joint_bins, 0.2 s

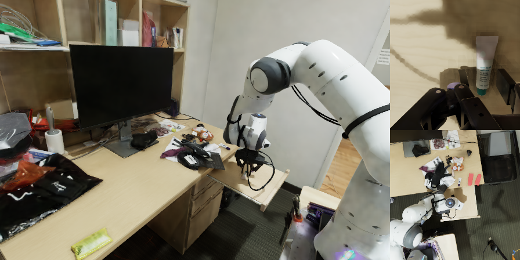R joints -13 57 -25 -112 57 164 1, 407 401 -53, 12 1 -99, -15 99 -1, 37. Camera -580 163 603, 78 47 -42, 55 -83 11

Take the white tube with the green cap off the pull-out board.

128 129 128 129 128 128 128 109
